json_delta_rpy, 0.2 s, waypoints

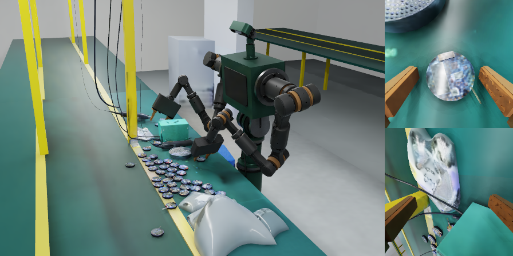R 353 -428 82, 55 0 -83, -83 2 -55, 72. L 252 -5 17, 6 -55 -83, -99 -12 1, 57. Camera 921 1670 832, -33 -88 -34, -94 35 0

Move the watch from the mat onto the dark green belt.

{"right": {"position": {"x": -0.8, "y": -2.1, "z": 0.1}, "grip": 0.99}, "left": {"grip": 0.69}}
